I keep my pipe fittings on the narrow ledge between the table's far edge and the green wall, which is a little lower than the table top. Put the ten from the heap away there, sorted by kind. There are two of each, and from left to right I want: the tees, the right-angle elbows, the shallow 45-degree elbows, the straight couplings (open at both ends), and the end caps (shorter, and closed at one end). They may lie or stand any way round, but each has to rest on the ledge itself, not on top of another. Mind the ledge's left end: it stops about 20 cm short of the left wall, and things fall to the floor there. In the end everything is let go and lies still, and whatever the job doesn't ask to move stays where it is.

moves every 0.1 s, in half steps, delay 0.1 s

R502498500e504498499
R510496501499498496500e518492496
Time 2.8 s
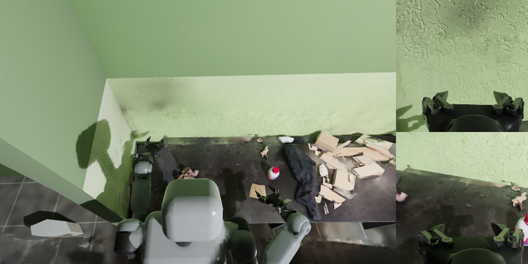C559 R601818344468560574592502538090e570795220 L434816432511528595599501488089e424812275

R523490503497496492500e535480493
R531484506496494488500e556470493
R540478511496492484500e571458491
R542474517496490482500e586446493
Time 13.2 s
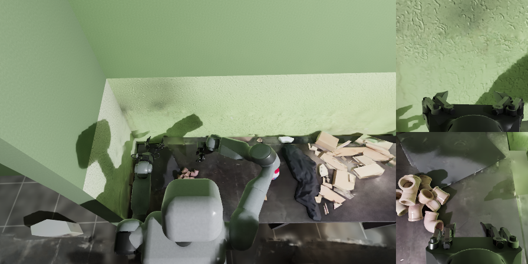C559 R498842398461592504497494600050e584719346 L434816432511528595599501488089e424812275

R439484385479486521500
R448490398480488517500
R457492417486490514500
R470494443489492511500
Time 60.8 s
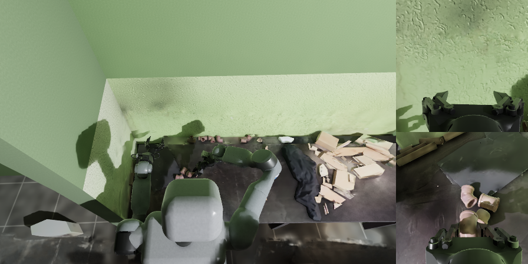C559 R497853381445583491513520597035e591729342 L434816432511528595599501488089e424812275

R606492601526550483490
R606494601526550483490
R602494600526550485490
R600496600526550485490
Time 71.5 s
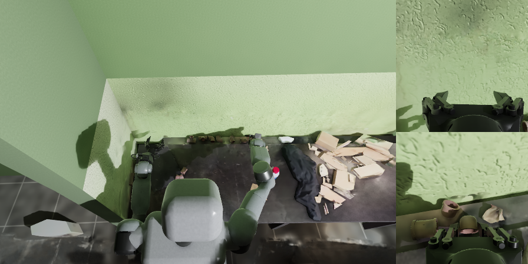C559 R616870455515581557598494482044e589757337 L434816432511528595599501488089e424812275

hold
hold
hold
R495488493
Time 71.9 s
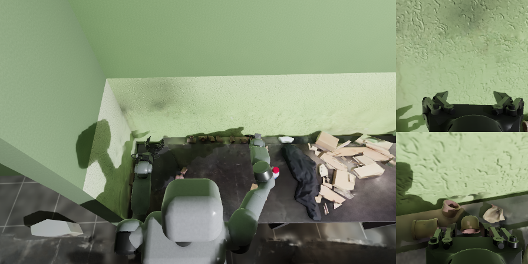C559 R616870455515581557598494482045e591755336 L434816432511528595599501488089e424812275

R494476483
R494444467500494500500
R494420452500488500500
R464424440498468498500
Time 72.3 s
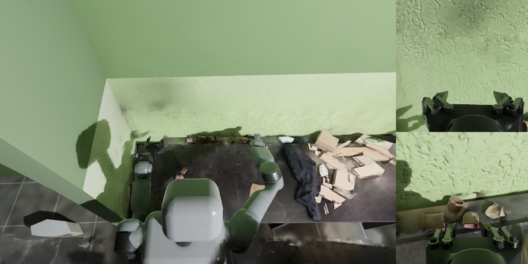C559 R612862449513581557599493487045e600747332 L434816432511528595599501488089e424812275

R433440434493452495500
R400468430491446493500
R385482438493446495500
R375496438491446495500
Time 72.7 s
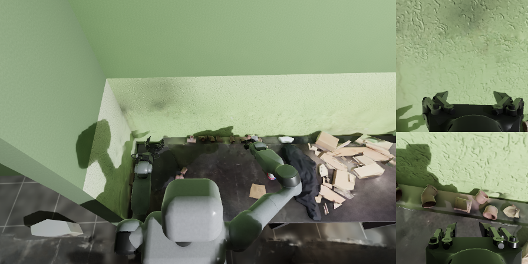C559 R590855434494584553595488530045e611734324 L434816432511528595599501488089e424812275

R377496439491446493500
R375494440491446493500
R375494442491446493500
R371494442491446495500
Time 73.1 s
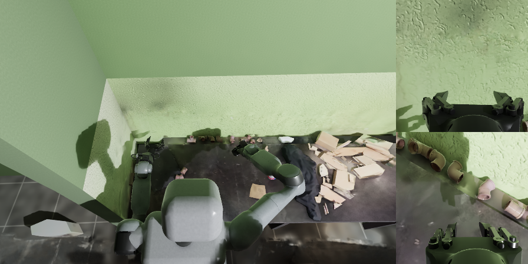C559 R568854423481588544578487561045e611730325 L434816432511528595599501488089e424812275

R369494442491444493500
R371496442493444493500
R369494442493444493500
R371496440491444493500
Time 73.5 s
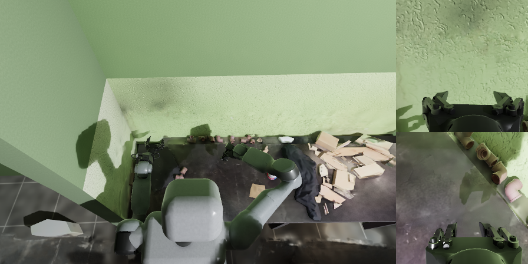C559 R539854409470592526543489589045e603725333 L434816432511528595599501488089e424812275

R368494443491444493500
R369494442493444493500
R367496441493444493500
R369498440493444493500
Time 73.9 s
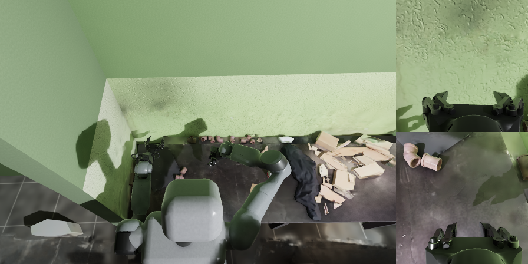C559 R516853398467594510510493599045e591721342 L434816432511528595599501488089e424812275

R369496442493442493500
R373496442493444491500
R374496444493444491500
R389498452493452495500
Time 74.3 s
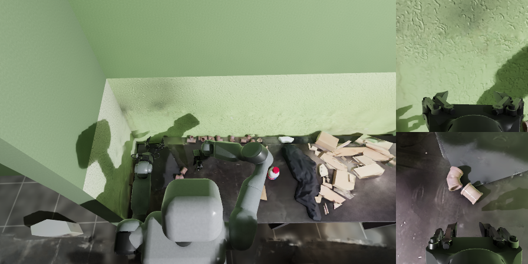C559 R489852385472596490466500594045e569720351 L434816432511528595599501488089e424812275

R404500462495460495500
R438502474498474496500
R457500481500482498500e471520506
R487500492500492498500e496518502
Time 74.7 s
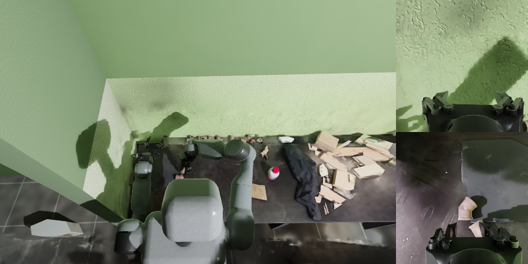C559 R478852380477596484450503587045e557720355 L434816432511528595599501488089e424812275

R492500497
hold
hold
hold
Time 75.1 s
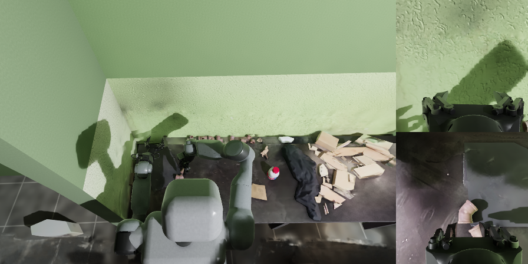C559 R477852380477596484450503587045e556723355 L434816432511528595599501488089e424812275

hold
R497528494
R492556487
R491560481
R490548485e498550498
R491536493e502548498
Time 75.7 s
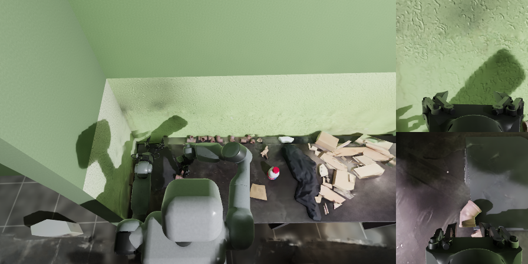C559 R475862378478596484450503586045e554729355 L434816432511528595599501488089e424812275

R489532489
R495522495498500500494
R496514499500500500494
R498506500500500500481e510520497
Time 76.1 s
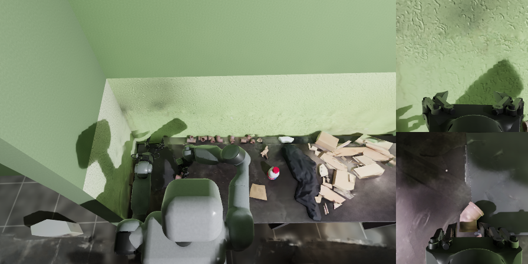C559 R474867377477596483450503587041e554735355 L434816432511528595599501488089e424812275

R498504498500500500484e514522496
R498502498500502502489
R502500500500500500490
R502480500500500500490
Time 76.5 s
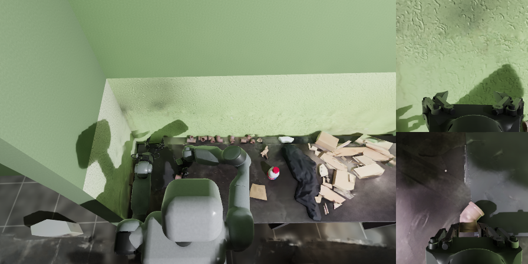C559 R474867377477596483450503587035e556737354 L434816432511528595599501488089e424812275

R502462500
R505440509e530476498
R510428515e536472495
R506452513
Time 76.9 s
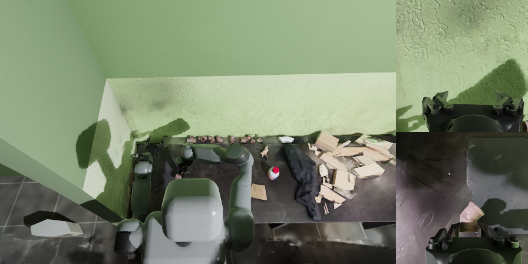C559 R475857377477596483450504587035e559734354 L434816432511528595599501488089e424812275

R503482508
hold
hold
hold
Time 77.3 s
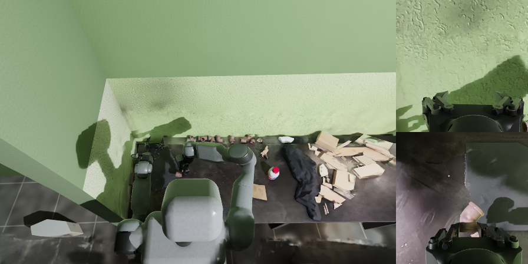C559 R476855378477596484451503587035e564732353 L434816432511528595599501488089e424812275

hold
R516498516500510500490
R534498532500520502490
R569496564503538506490
R594494585503554508490
R613496594501562508490
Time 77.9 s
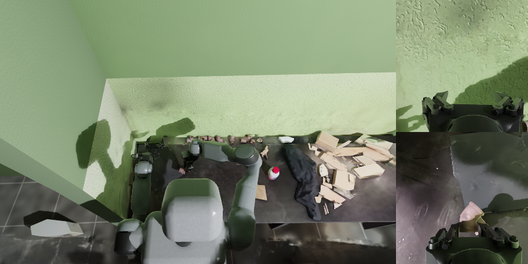C559 R487854389471595491473501596035e572733351 L434816432511528595599501488089e424812275

R613498594501562508490
R613502596501562508490
R613504594503562508490
R615504594503562508490
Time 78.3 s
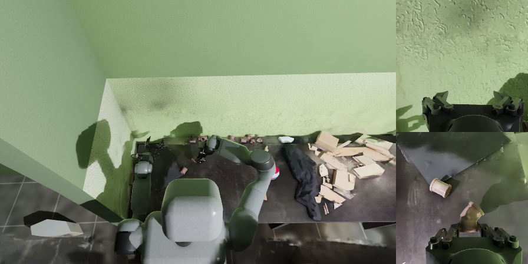C559 R508853409465593507517499598035e587736344 L434816432511528595599501488089e424812275

R613504592501560510490e539510475
R613504596501560508490e526508483
R617506596503560506490
R613504594503560508490
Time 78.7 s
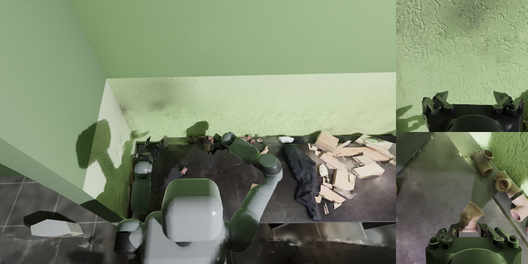C559 R530853428466591524557500582035e593739340 L434816432511528595599501488089e424812275

R613506592501562508490
R613506594503562508490e489516506
R607506593503560508490e476516513
R584534576500544502490
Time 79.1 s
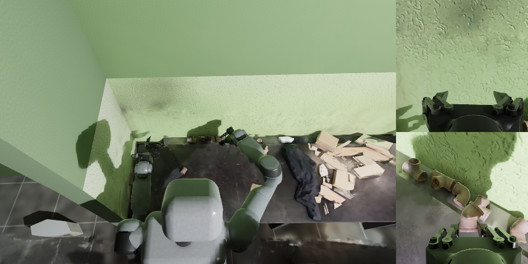C559 R554854447475589538587504549035e591744339 L434816432511528595599501488089e424812275

R557556563500530502490
R518572532500514502490
R500570512
R490552501
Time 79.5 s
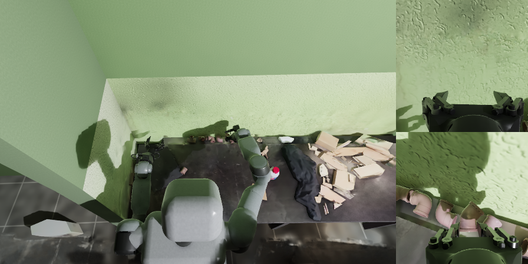C559 R561865456479588542593505536035e582752343 L434816432511528595599501488089e424812275

R494532499
R496514501500500500514
R498508498500500500511
R498504500500500500508e495494505
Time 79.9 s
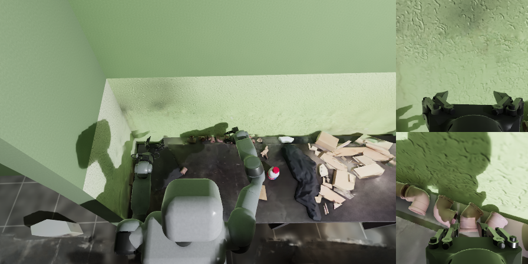C559 R561869456479588542593505536044e577756344 L434816432511528595599501488089e424812275

Re495492505
hold
hold
hold
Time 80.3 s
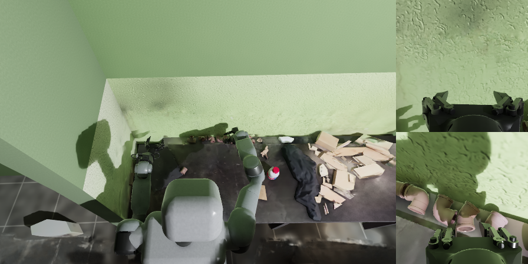C559 R561869456479588542593505536044e577755344 L434816432511528595599501488089e424812275

hold
hold
hold
hold
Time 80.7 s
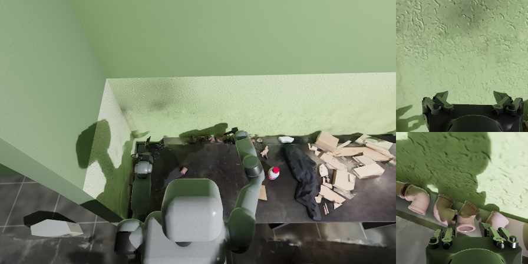C559 R561870456479588542593505536044e577755344 L434816432511528595599501488089e424812275

hold
R503484492
R506470485
R518436469500496500500
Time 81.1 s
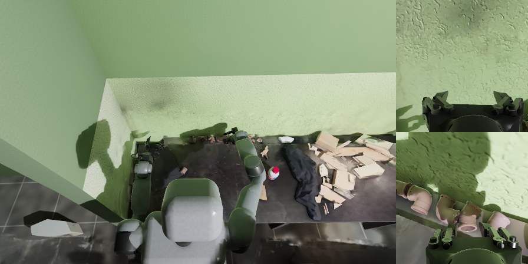C559 R560866453479588542593505537044e585749342 L434816432511528595599501488089e424812275

R524410454502492500500
R483424432504484499500
R438454411504480499500e573436458
R394484399502476502505e545454472
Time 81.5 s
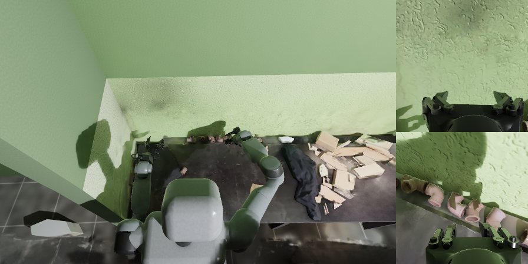C559 R552853440474587541588503548045e598739336 L434816432511528595599501488089e424812275

R390494401504474499505
R389500404504476499505
R387502404502476500500
R385502404502476502500
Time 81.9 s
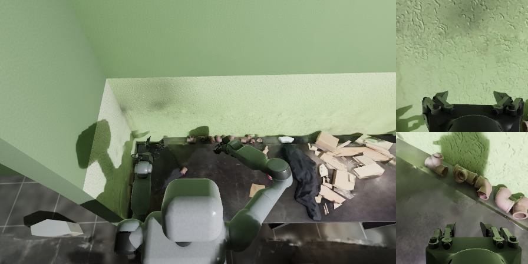C559 R532853423468586539579501561050e602735333 L434816432511528595599501488089e424812275

R385502406504476501500
R385504404502476500500e482492518
R382506400502476500500e471492526
R379502405504474499506
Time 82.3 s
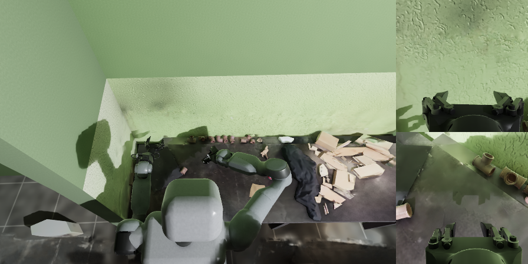C559 R509853405462585536569500573050e600735335 L434816432511528595599501488089e424812275

R381502405504474499506
R396504415502478500505
R409504423500480500500
R439504449502486500500
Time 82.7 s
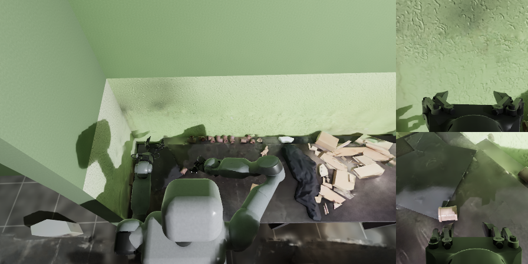C559 R489854389457584532557497582056e593736340 L434816432511528595599501488089e424812275

R461502467500492500500
R484502484
R493500493
hold
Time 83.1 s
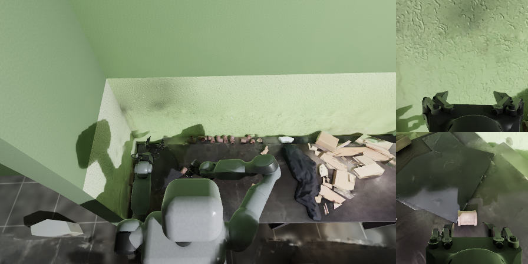C559 R484854385456584531554497584056e589739342 L434816432511528595599501488089e424812275

hold
R487526508
R474550519498500498500
R474552515
R476540513
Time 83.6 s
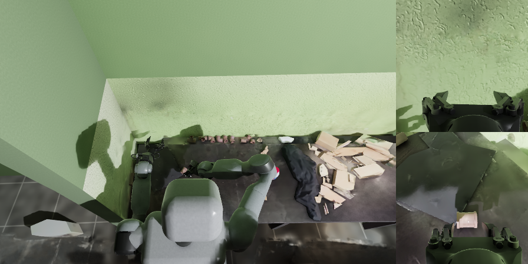C559 R480862388457585530554498584056e585742344 L434816432511528595599501488089e424812275

R481532509
R483528508
R488520504500498500492
R492514501500498500492
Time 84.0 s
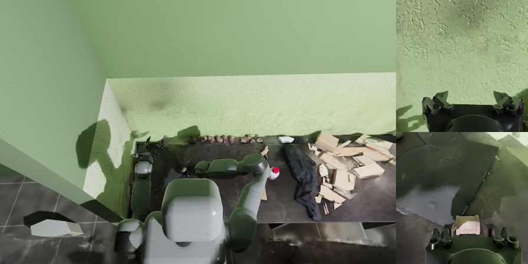C559 R478866390457585530554498584054e581745346 L434816432511528595599501488089e424812275

R496508501500500500479
R498504500500500500483
R500502500500500500489
R502500500500500500491
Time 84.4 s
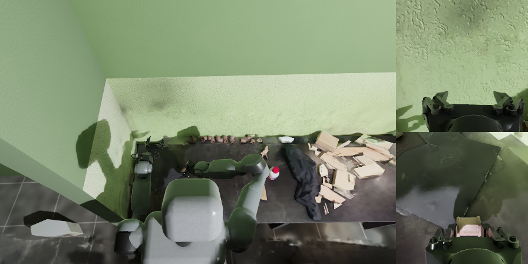C559 R477867390456585530553498585043e580745346 L434816432511528595599501488089e424812275

R508462503500500500491
R515422508500500500491
R510436517
R504472514
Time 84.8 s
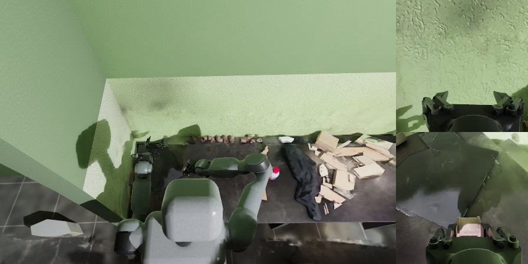C559 R478857391456585530553498585042e583741346 L434816432511528595599501488089e424812275

hold
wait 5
R520500512501498496490
R537498523503496494490
R575496551506494487490
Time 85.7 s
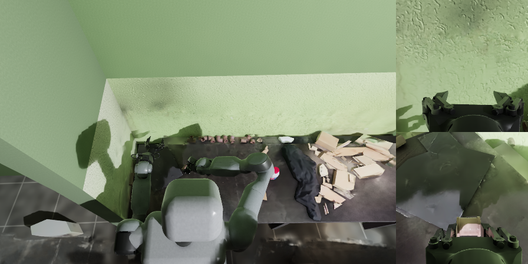C559 R482857392458586530552496586042e585737345 L434816432511528595599501488089e424812275

R605496567508492481490
R623494581509492479490e516442496
R624492583510490481490e510444497
R624490585511490478490
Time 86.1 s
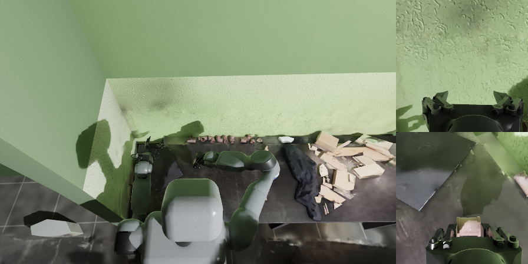C559 R504857405467589531543485589042e588730344 L434816432511528595599501488089e424812275

R624492583511492478490
R621492579510490481490
R623494579510490481490
R625492581511490478490
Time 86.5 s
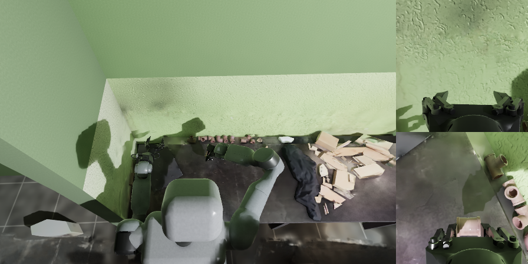C559 R528856421477591535533473591042e589724344 L434816432511528595599501488089e424812275

R623494577509490479490
R623494577509490479490
R621494577509490479490
R619494575509490479490
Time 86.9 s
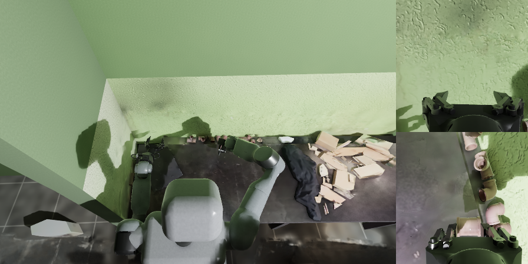C559 R553854436488591540521463591042e588722344 L434816432511528595599501488089e424812275

R619496575509490479490
R620498573509490479490
R620500573509488477490
R595530562506492481490
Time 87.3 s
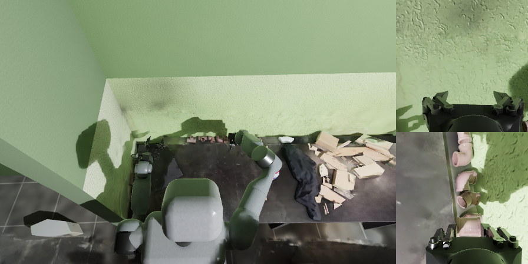C559 R579853454499589546506454589042e583730346 L434816432511528595599501488089e424812275

R567560554504494487490
R529576524501496494490
R509572505
R492550499
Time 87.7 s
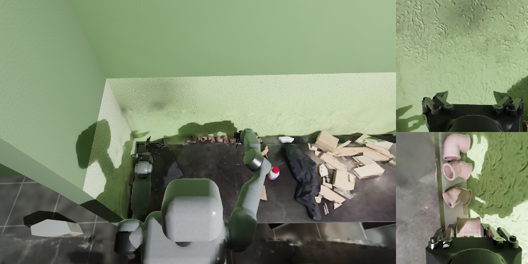C559 R586865459502588547503453588042e577742348 L434816432511528595599501488089e424812275

R492530499
R494512501498500500514
R496506499498500500514
R494502501500498500511
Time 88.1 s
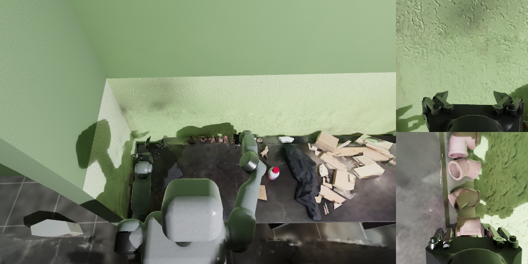C559 R586867459502588547503453588052e575747348 L434816432511528595599501488089e424812275

R494504501
R496502501
R496502499
hold
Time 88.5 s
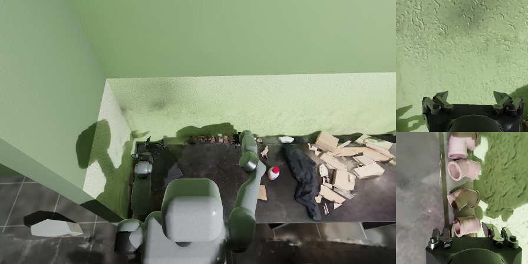C559 R586868459501588547502453588055e575747348 L434816432511528595599501488089e424812275

hold
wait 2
R501486494
R500474488
R503450475501504504500
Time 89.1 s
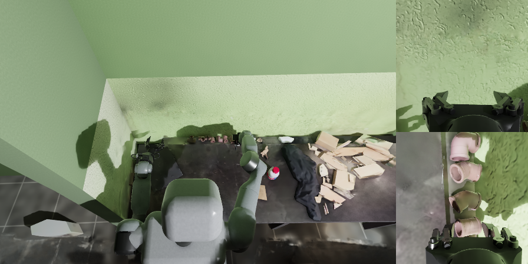C559 R585866458501588547502453588055e578742347 L434816432511528595599501488089e424812275

R504434465503508508500
R502438467505526522507
R500454472506540533507
R492466471509544537509
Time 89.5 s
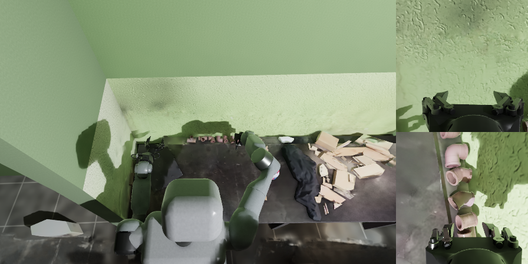C559 R584855452498587550523452585060e589730343 L434816432511528595599501488089e424812275

R489470465509544537506
R478474456509544539509
R474476453509544539506
R471484449509544537509
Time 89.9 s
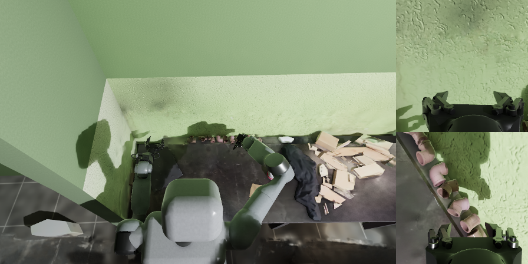C559 R580849445493581558561458567070e602727333 L434816432511528595599501488089e424812275

R471486451509544537506
R467490448507544539509
R469490450507544539506
R469492450507542537509
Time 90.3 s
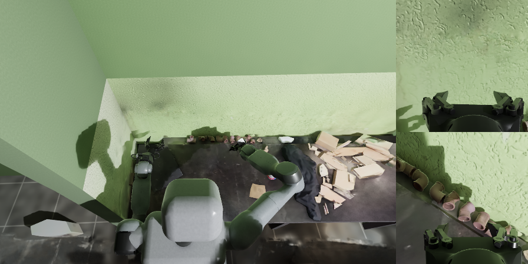C559 R573845436492573567591477536080e612730323 L434816432511528595599501488089e424812275

R469492450507542537506
R472494455506538533507
R476496459506532528505
R484500470502520518500
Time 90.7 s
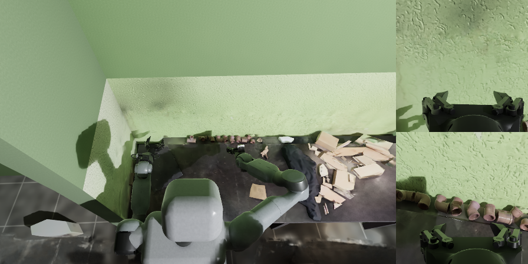C559 R569843429495568573599495511088e616733317 L434816432511528595599501488089e424812275

R487502479502512512500
R497500492501506506500
R497504492
hold
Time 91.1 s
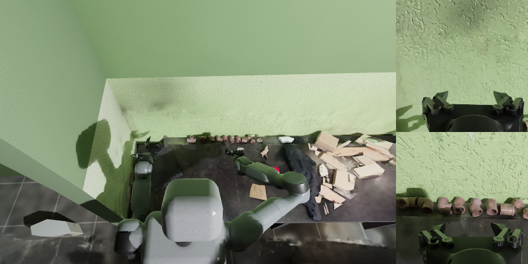C559 R567843427495568573600500507088e617735316 L434816432511528595599501488089e424812275

hold
hold
hold
hold
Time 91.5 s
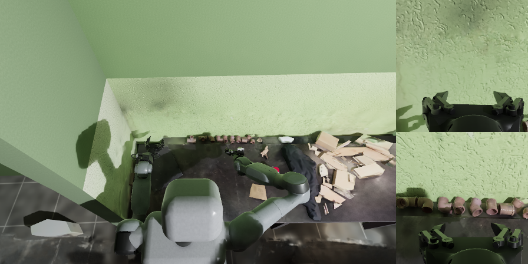C559 R567843427495568573600500507088e617735316 L434816432511528595599501488089e424812275

hold
hold
hold
hold
